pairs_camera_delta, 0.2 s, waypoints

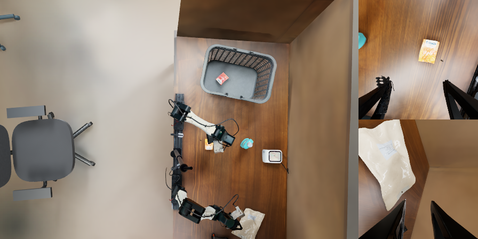R 389 694 1878, 73 53 43, 29 34 -90, 36. L 234 125 1847, 4 25 97, -99 15 0, 78. Camera 2009, 3 -2 -100

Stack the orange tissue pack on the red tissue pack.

R: position x=+0 y=+0 z=+0 grip=+1 | L: position x=-15 y=+30 z=+28 rotation rx=-0.7 ry=-1.8 rz=+9.6 grip=-1
